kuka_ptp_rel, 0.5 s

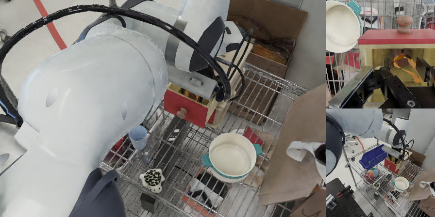R joints -5 47 11 -77 -10 123 3, 739 40 177, 0 0 -100, -9 100 0, 47. Camera 281 -184 907, 44 30 -85, 57 -82 0

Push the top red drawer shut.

PTP_REL {A1 -1.95, A2 -10.73, A3 1.10, A4 -10.92, A5 1.16, A6 4.68, A7 -0.28}
GRIP(40.1)
